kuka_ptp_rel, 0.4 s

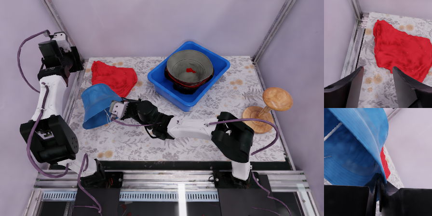R joints 64 112 73 35 11 -42, 295 198 226, 59 81 -6, 62 -40 68, 2. L joints 17 93 83 -17 7 2, 469 431 271, 88 15 -45, 17 -99 0, 50. Camera -123 12 859, 51 2 -86, 0 -100 -2

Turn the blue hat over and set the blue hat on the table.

R: PTP_REL {A1 4.10, A2 13.19, A3 13.44, A4 -2.44, A5 -4.99, A6 -29.61}
R: GRIP(0.0)
L: GRIP(49.6)
